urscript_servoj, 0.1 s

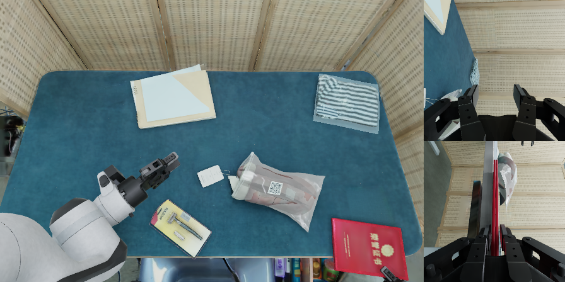R joints -76 55 -9 -115 56 80 50, 231 -539 5, 72 69 -3, 2 2 100, 14. L joints -3 5 13 -163 -125 99 34, 460 138 198, 72 -69 -4, 3 -2 100, 50. Camera 270 15 871, 36 3 -93, 11 -99 1
servoj([-1.3258, 0.9534, -0.1513, -2.0025, 0.9822, 1.3954, 0.8788]) # right
rq_move(212) # right
servoj([-0.0595, 0.0787, 0.2308, -2.8434, -2.1885, 1.7245, 0.5905]) # left
rq_move(105) # left

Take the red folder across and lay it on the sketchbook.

servoj([-1.3250, 0.9533, -0.1522, -2.0004, 0.9828, 1.3952, 0.8802]) # right
rq_move(255) # right
